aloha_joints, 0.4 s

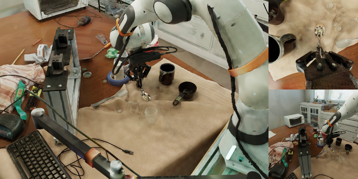R joints 6 46 -22 -105 27 132 -3, 548 -133 19, -21 12 -97, 50 87 0, 9. Camera -118 763 948, 46 -60 -65, -79 -61 0
[0.108, 0.810, -0.385, -1.841, 0.469, 2.309, -0.052, 0.11]

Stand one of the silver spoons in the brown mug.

[0.149, 0.718, -0.424, -1.891, 0.439, 2.259, -0.030, 0.00]
